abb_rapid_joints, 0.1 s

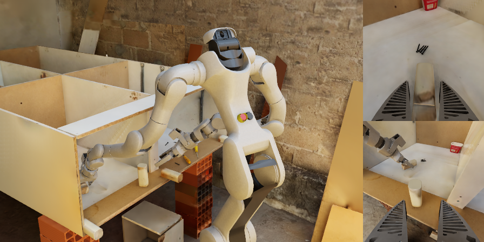R joints -62 -29 -40 -127 13 -48 -3, 405 83 166, 55 53 -64, 72 -70 4, 84. L joints 40 16 -12 -58 10 25 -21, 623 454 29, 67 6 -74, -6 -99 -13, 76. Base. Camera -1198 945 1057, 80 -50 -34, -53 -85 0
T_ROB_R: MoveAbsJ [-62.4,-29.3,-39.7,-127.2,13.2,-47.7,-3.4], vmax, fine, tool0;
T_ROB_R: g_MoveTo 83.6;
T_ROB_L: MoveAbsJ [39.7,16.2,-11.8,-58.1,10.2,25.2,-21.3], vmax, fine, tool0;
T_ROB_L: g_MoveTo 76.0;
Set_base [0.0,0.0,0.0];

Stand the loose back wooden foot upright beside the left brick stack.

T_ROB_R: MoveAbsJ [-65.3,-32.7,-37.3,-130.5,14.2,-47.7,-2.7], vmax, fine, tool0;
T_ROB_R: g_MoveTo 85.2;
T_ROB_L: MoveAbsJ [38.2,16.4,-11.7,-55.7,10.2,24.5,-21.4], vmax, fine, tool0;
T_ROB_L: g_MoveTo 75.6;
Set_base [-0.1,-0.1,0.0];
